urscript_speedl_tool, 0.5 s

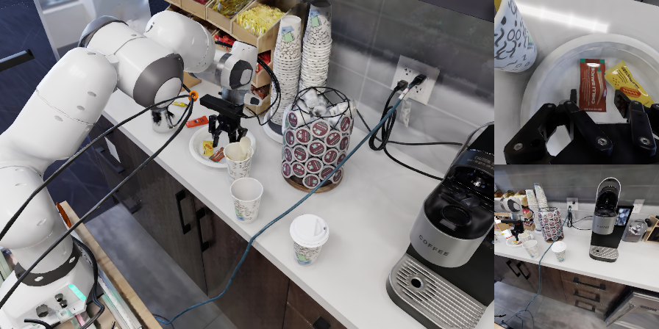R -83 841 962, -24 92 -32, -83 -2 56, 56. Camera 863, 0 69 72, 100 0 0

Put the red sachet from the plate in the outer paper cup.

speedl(in_tool([-0.007, 0.000, 0.015, 0.00, 0.00, 0.00]), a=5)
rq_move(94)
